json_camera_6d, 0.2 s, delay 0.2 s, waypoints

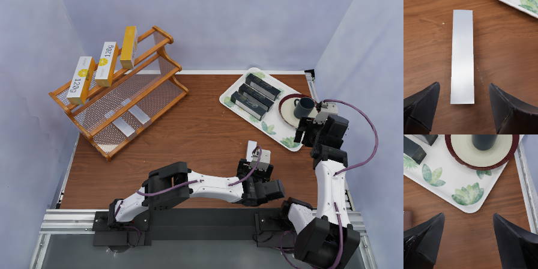R 392 -4 910, 13 -42 90, 99 15 -7, 67. L 191 135 943, 18 -52 83, 98 18 -9, 66. Camera 966, 1 -49 -87
{"right": {"position": [0.392, -0.004, 0.910], "rotation": [0.101, -0.895, -0.434, 0.987, 0.146, -0.071], "gripper": 0.067}, "left": {"position": [0.191, 0.135, 0.943], "rotation": [0.097, -0.834, -0.544, 0.980, 0.176, -0.095], "gripper": 0.066}}

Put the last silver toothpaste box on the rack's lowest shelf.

{"right": {"position": [0.391, -0.005, 0.910], "rotation": [0.097, -0.893, -0.440, 0.987, 0.143, -0.072], "gripper": 0.067}, "left": {"position": [0.191, 0.155, 0.989], "rotation": [0.110, -0.838, -0.535, 0.980, 0.182, -0.083], "gripper": 0.067}}
